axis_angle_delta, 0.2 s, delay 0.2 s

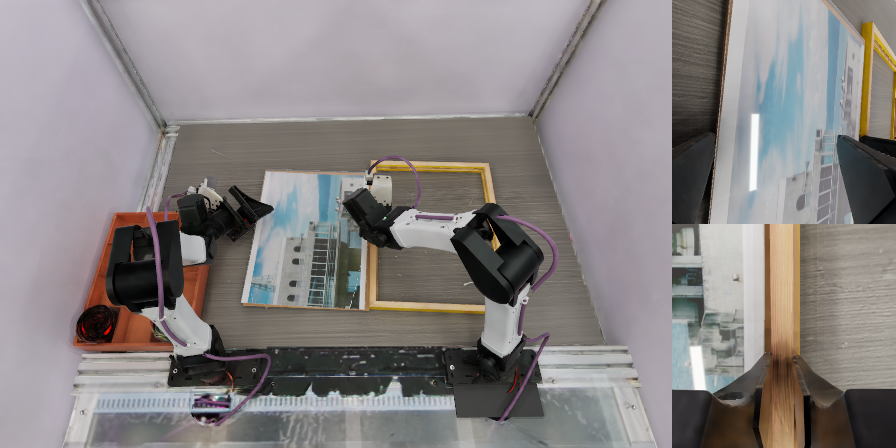R 352 -62 27, 70 -4 -71, -6 -100 0, 15. L 375 235 49, 76 -50 -43, 4 -62 79, 88. Camera -172 15 954, 50 2 -87, -1 -100 -2

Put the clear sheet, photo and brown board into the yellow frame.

right position: -1.0 -0.5 -1.3; rotation: -0.17 0.99 0.01 3.2; gripper: 0.0
left position: -1.3 -1.4 2.3; rotation: -0.96 -0.01 -0.28 22.2; gripper: 8.8
